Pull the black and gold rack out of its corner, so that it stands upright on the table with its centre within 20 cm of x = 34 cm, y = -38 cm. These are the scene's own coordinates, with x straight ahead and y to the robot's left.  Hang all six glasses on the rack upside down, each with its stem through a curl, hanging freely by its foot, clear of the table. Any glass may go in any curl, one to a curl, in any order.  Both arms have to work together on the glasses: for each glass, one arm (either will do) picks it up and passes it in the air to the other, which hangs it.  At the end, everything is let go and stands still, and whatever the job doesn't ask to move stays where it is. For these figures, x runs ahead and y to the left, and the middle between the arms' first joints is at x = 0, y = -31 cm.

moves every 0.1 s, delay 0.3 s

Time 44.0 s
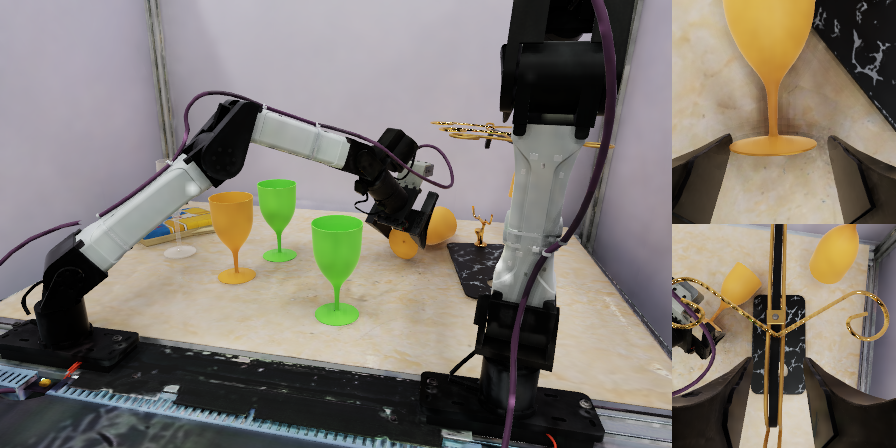C519 R581522454507554584600501491044 L541591479552566554572500430082

L495510500498500503482
L496510499498500503491
L495510499498500503491
L495510498499500503491
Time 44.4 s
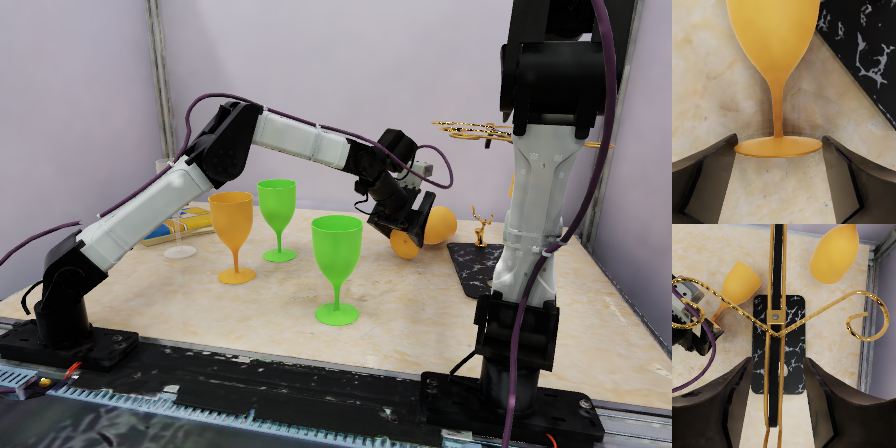C519 R581522454507554584600501491044 L541591480552566554572500431075

L495509498499500503490
L495510498
L495509498
L496509498
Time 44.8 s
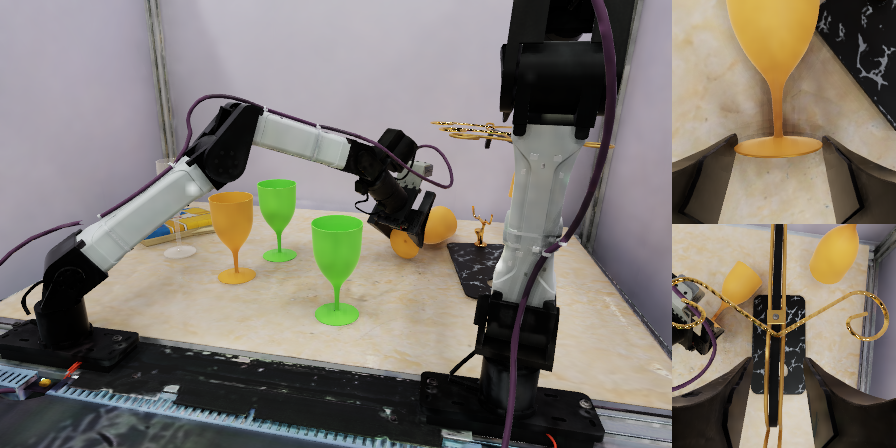C519 R581522454507554584600501491044 L541591481552566554572500431075

L495509498
L496509498
L496509498
L496509498
L496509498
L496509498
L496508498
L496508498
L496509498499500502514
L496508498499500502513
L496508498499500502511
L506489503502500497500
L513473505504500493500
L512474505504500493500
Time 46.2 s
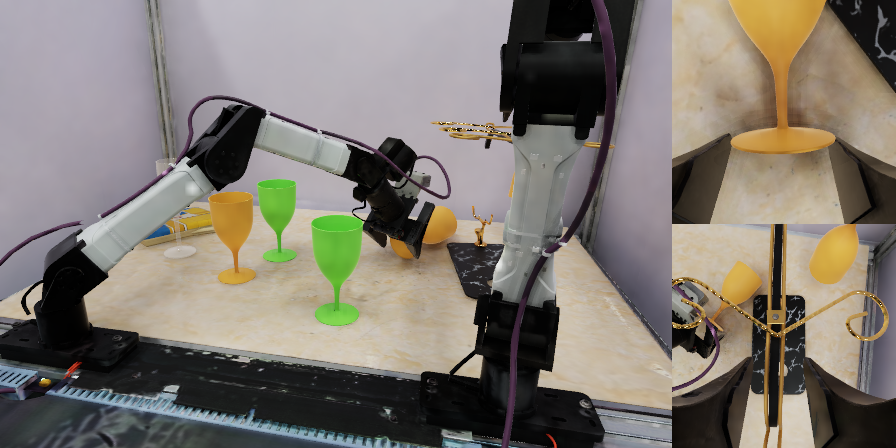C519 R581522453507554584600501491044 L537599479547571552572502431086

L512474505504500494500
L513477506504500494500
L513481507504500494500
L509489506503500496500
L505498503
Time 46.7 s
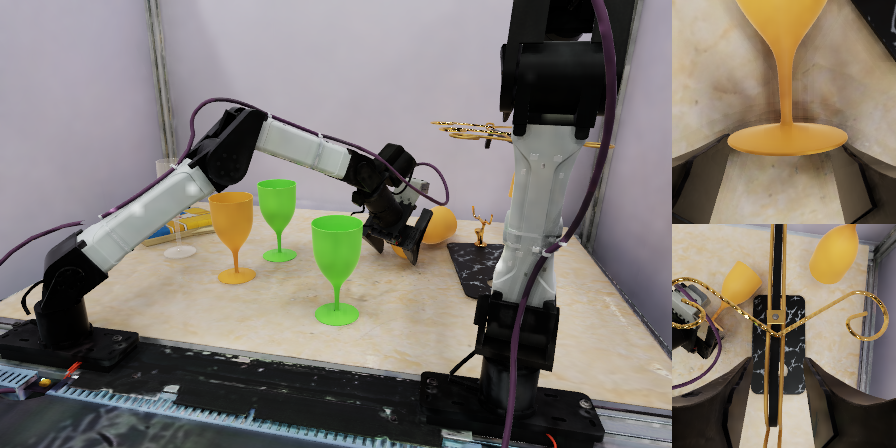C519 R581522453507554584600501491044 L537599479547572551572502431086

L504499503
L504500502
L504500502
L504500502501500498491
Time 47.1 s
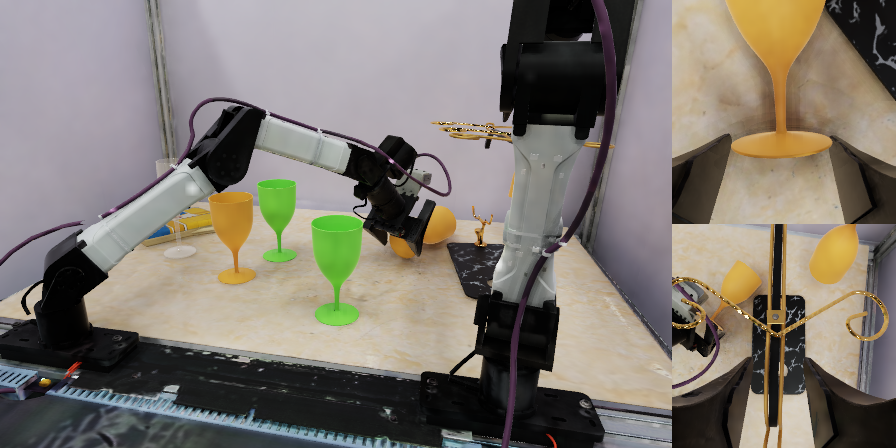C519 R581522453507554584600501491044 L539596480549569553572502431086

L504500502501500498491
L503499502501500498482
L503499501501500498482
L502499501500500499482
L501500501500500499491
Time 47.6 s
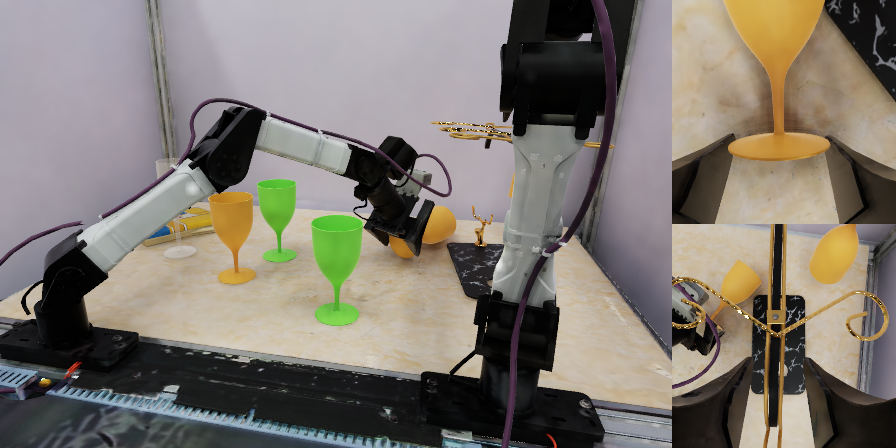C519 R581522453507554584600501491044 L539596481549569553572502431077

L500500500500500499491
L501499500500500499491
hold
hold
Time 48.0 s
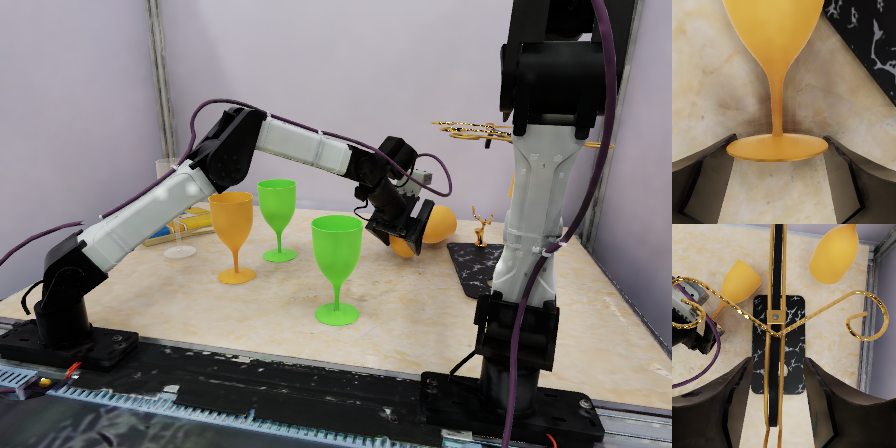C519 R581522453507554584600501491044 L540596481550568553572501431075

hold
hold
hold
hold
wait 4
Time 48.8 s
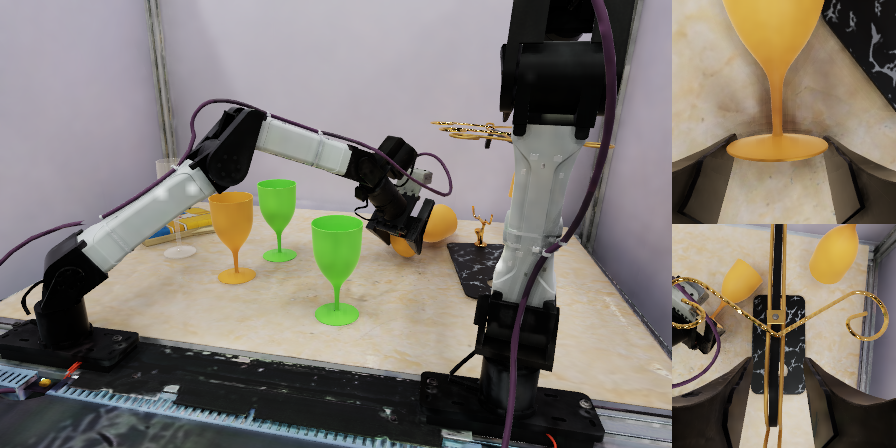C519 R581522453507554584600501491044 L540596481550568554572501431075

hold
L496496496
L493492493
L484486486
L475480481
L464480479
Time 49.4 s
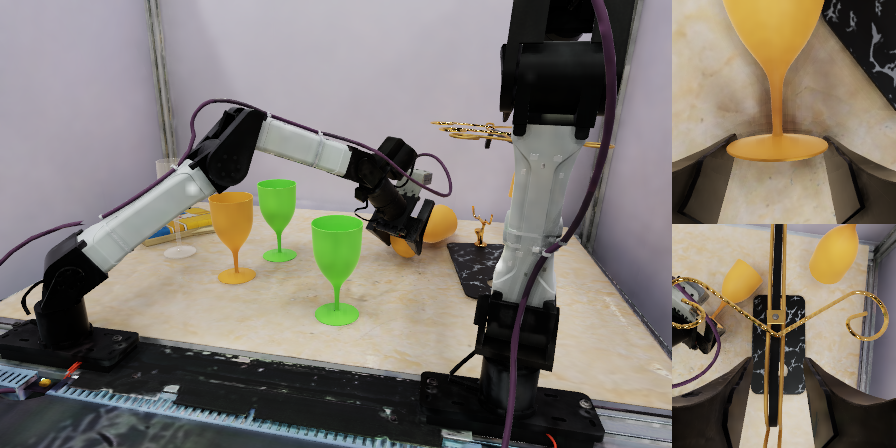C519 R581522453507554584600501491044 L540596481551567554572501431075

L461479480
L473479488
L474479492502499496490
L473479494503499495490
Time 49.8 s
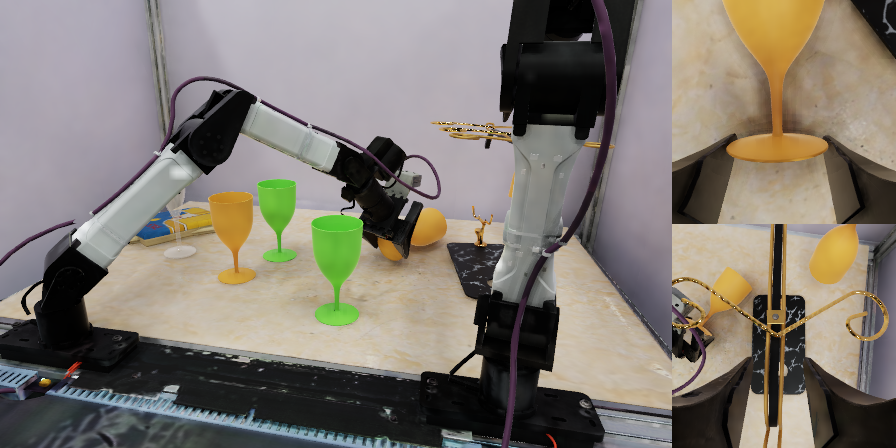C519 R581522453507554584600501491044 L531596476548570552572502431076

L475481495503499496490
L471478496503499495490
L471479497503499495490
L475482497503500495490
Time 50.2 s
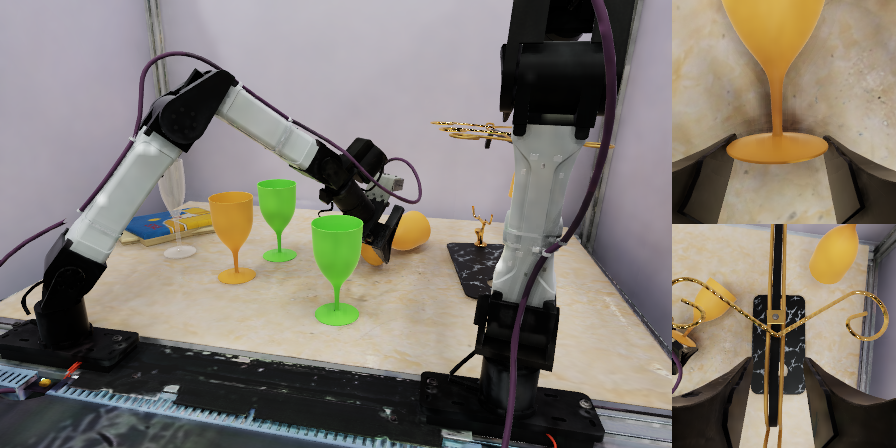C519 R581522453507554584600501491044 L520596470547572552572503431076

L474480494503500495490
L475479492504501495490
L480482492504501496490
L480481489504501496490
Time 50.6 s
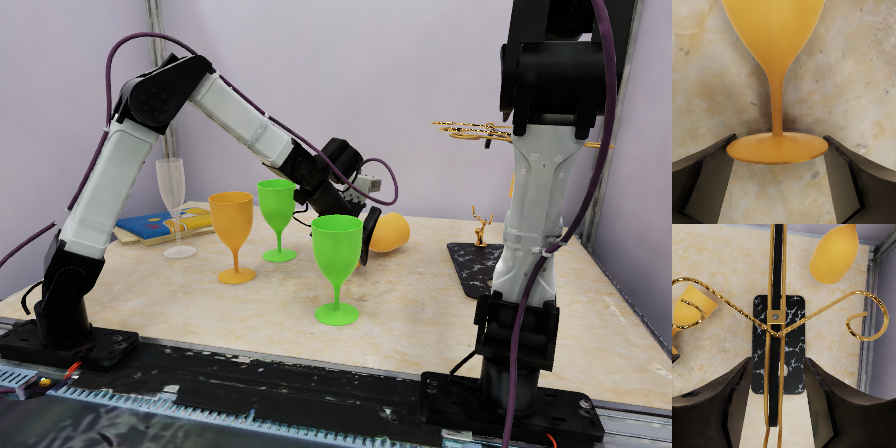C519 R581522453507554584600501491044 L509595467546572552573502432075

L481481487504501495490
L475485479503501496490
L474485475503501497490
L478484475504501496490
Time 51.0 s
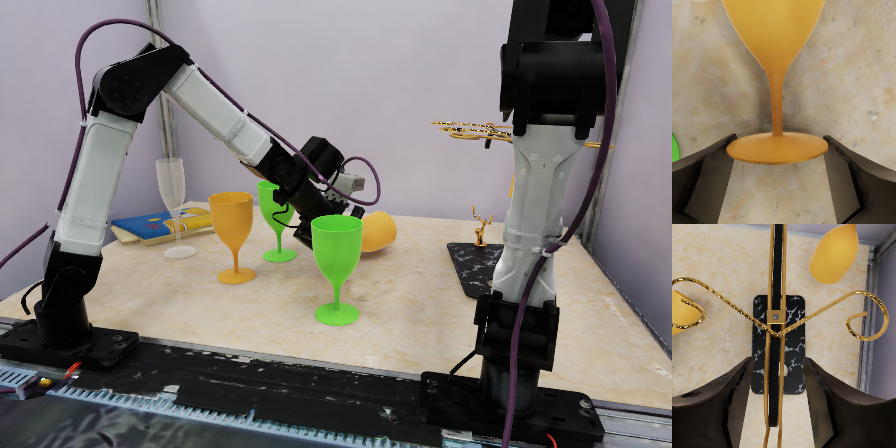C519 R581522453507554584600501491044 L500594462547571553573502432075

L480485473503500496490
L480487470503501496490
L479488470503499497490
L477490471503498497490
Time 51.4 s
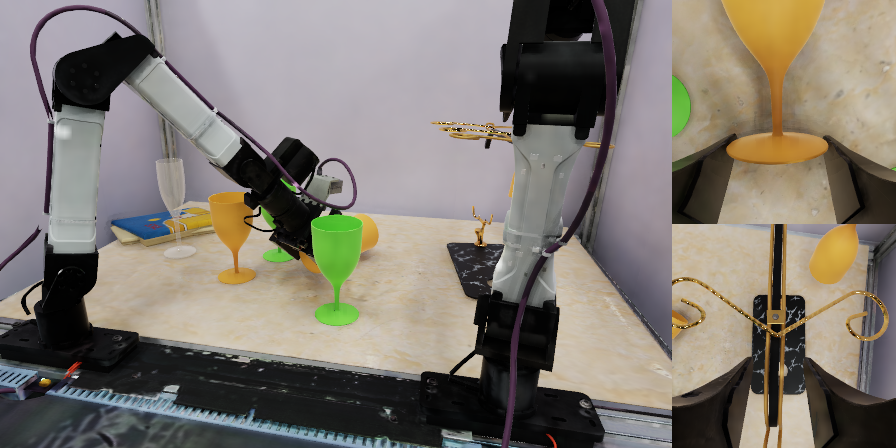C519 R581522453507554584600501491044 L491593456547571552573502432075

L476491472503497497490
L475492473503497498490
L474493473502497498490
L476496475502497499490
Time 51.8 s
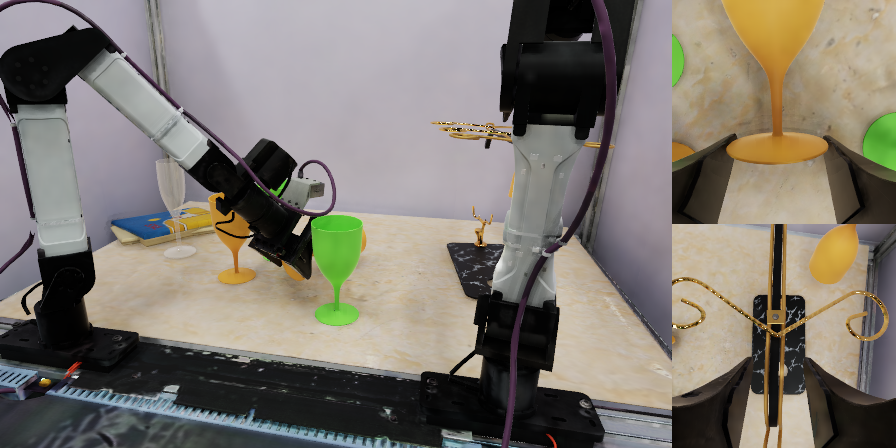C519 R581522453507554584600501491044 L481592444550570551571501430075

L475502475501497500490
L478510478501497502490
L480516481501497503490
L485516486501496503490
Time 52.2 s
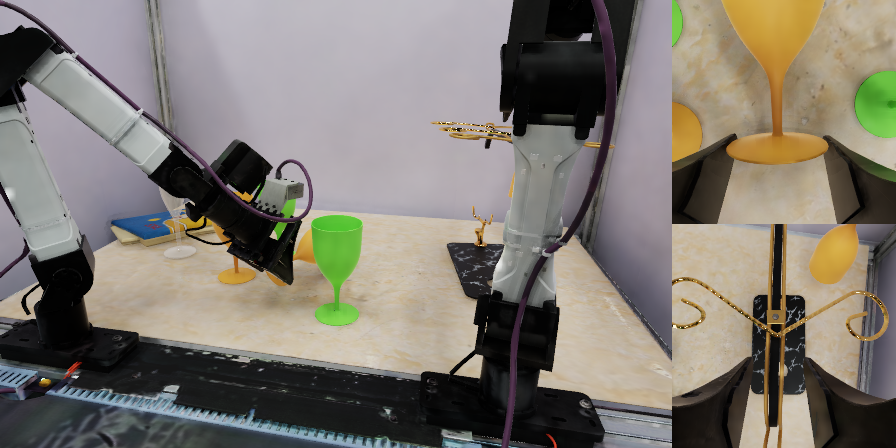C519 R581522453507554584600501491044 L474590435553567552571499429075

L489513491501496501490
L496503497502496499490
L498500500502497499490
L498500500501497500514
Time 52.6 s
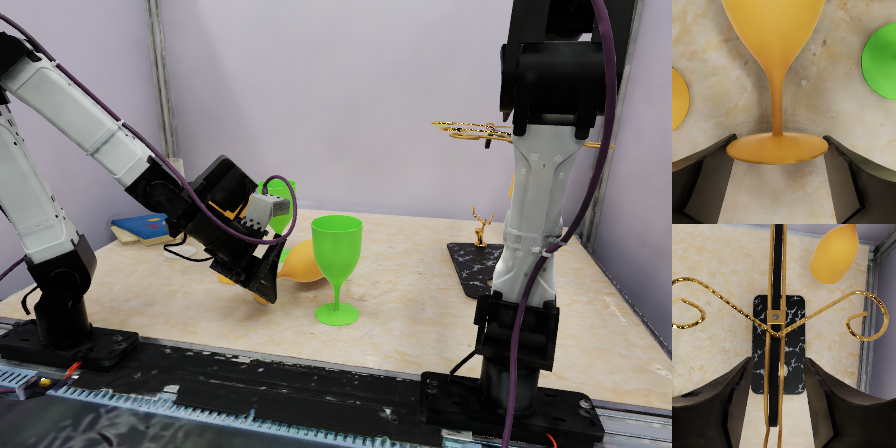C519 R581522453507554584600501491044 L468596428551569551571501429075

L498500501501498500513
L498500501501498500511
hold
hold
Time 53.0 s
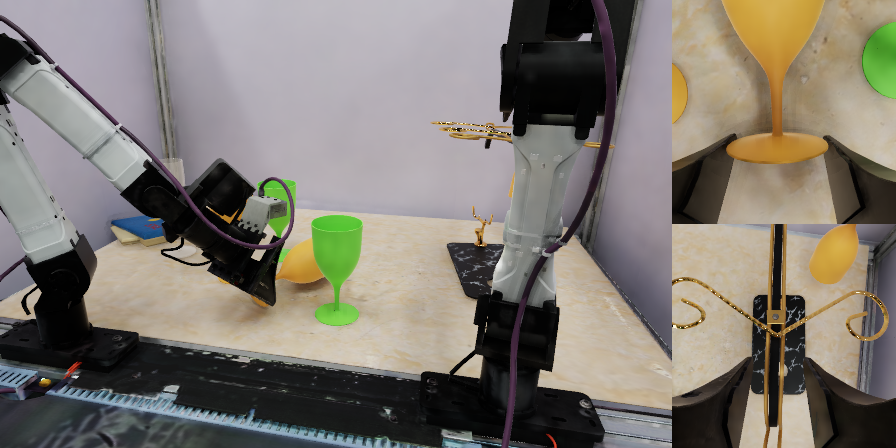C519 R581522453507554584600501491044 L468596427551568553572500430076

hold
hold
hold
hold
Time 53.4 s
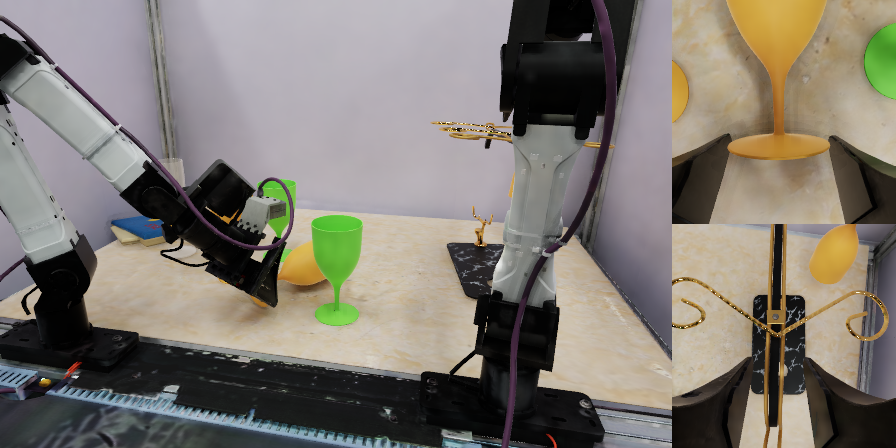C519 R581522453507554584600501491044 L468596427551568554573500431086

L498494497
L497488496
L493474489
L491463484498500503500
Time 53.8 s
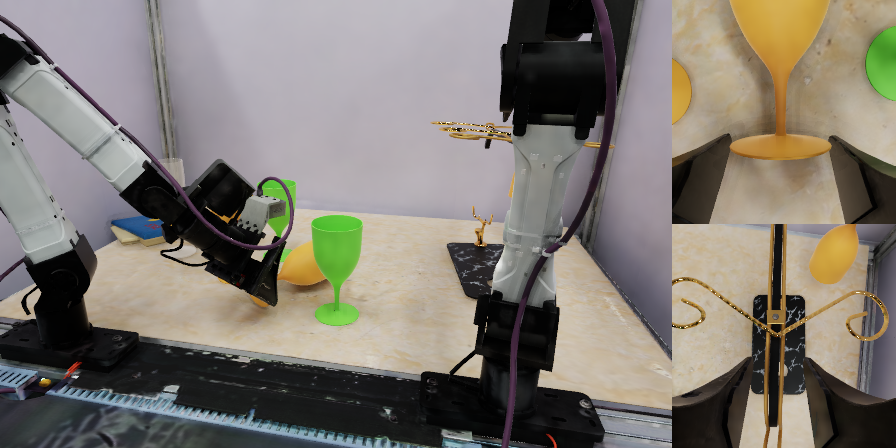C519 R581522453507554584600501491044 L468596428550567554573501432086

L492462474496500504500
L494465468494499506500
L494470478493499509500
L494470492493499511500
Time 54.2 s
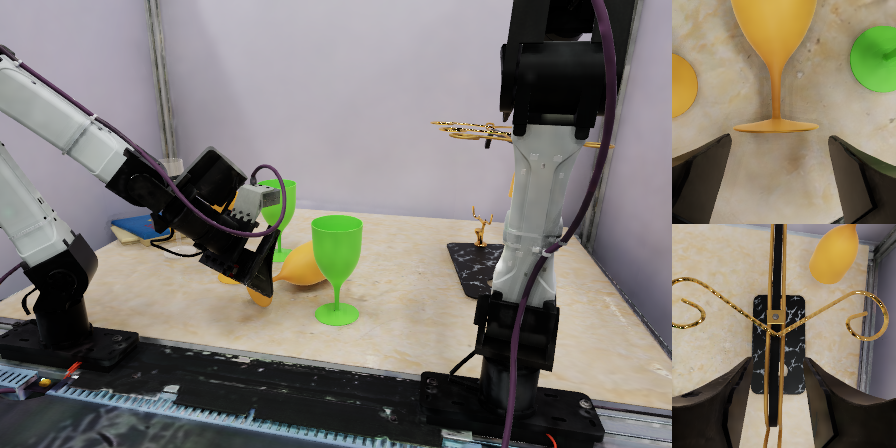C519 R581522453507554584600501491044 L467588424553565554572499431086

L500458517494499509500
L506450530495502508500
L510448539495505508500
L513449540495509508500
